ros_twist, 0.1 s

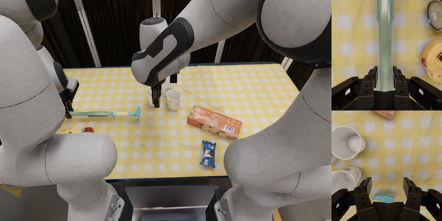R 371 60 145, 0 0 -100, -100 1 0, 55. L 363 467 51, 0 0 -100, -100 -4 0, 25. Camera -196 -2 739, 65 3 -76, 4 -100 -1

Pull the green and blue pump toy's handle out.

right_twist: {linear: {x: -0.038, y: 0.144, z: -0.018}, angular: {x: 0.00, y: 0.00, z: -0.11}}
right_gripper: {position: 0.055}
left_twist: {linear: {x: -0.002, y: 0.011, z: 0.047}, angular: {x: 0.00, y: 0.00, z: -0.11}}
left_gripper: {position: 0.000}
